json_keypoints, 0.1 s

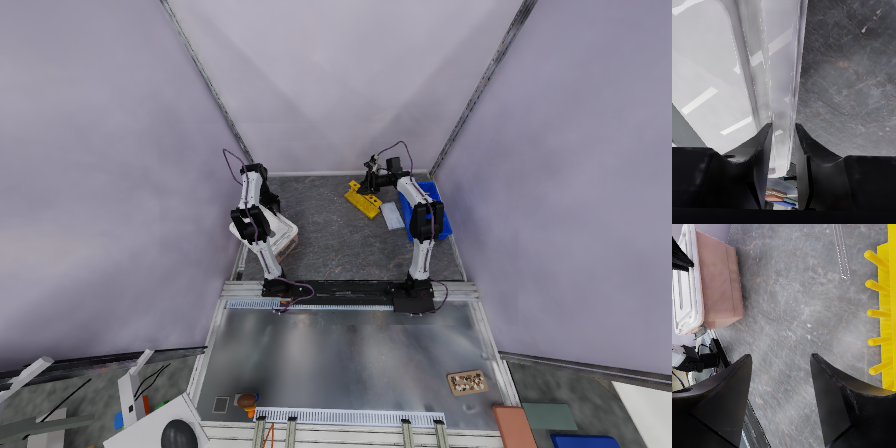R 457 -78 189, 23 86 -45, 42 -51 -75, 53. L 350 354 162, -10 2 -99, 79 -60 -9, 19. Camera -164 12 955, 49 4 -87, 1 -100 -4
{"right": {"points": [429.6, -181.6, 243.2, 441.6, -59.6, 216.5, 472.7, -96.7, 161.4]}, "left": {"points": [361.5, 350.7, 281.7, 365.2, 341.8, 160.5, 334.0, 365.4, 164.1]}}

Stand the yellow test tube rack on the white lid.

{"right": {"points": [443.6, -178.2, 240.3, 455.8, -64.5, 188.6, 494.4, -111.7, 146.7]}, "left": {"points": [350.3, 345.6, 282.8, 347.6, 342.8, 162.4, 331.8, 354.9, 164.2]}}
